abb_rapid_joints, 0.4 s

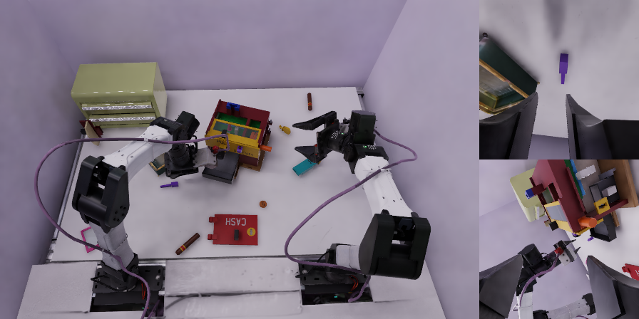R joints -8 76 55 -19 -41 72, 354 -213 223, 66 57 -49, -48 -18 -86, 75. L joints -27 107 82 -62 -1 56, 321 183 83, 7 -2 -100, -99 -11 -7, 33. Camera -156 -6 958, 51 -3 -86, -4 -100 1
T_ROB_R: MoveAbsJ [-7.5,76.2,54.8,-18.5,-40.8,72.1], vmax, fine, tool0;
T_ROB_R: g_MoveTo 74.6;
T_ROB_L: MoveAbsJ [-26.9,106.9,82.3,-61.5,-1.3,56.5], vmax, fine, tool0;
T_ROB_L: g_MoveTo 32.9;

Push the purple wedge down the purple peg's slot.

T_ROB_L: MoveAbsJ [-26.3,108.4,81.0,-62.4,-0.5,57.6], vmax, fine, tool0;
T_ROB_L: g_MoveTo 33.2;
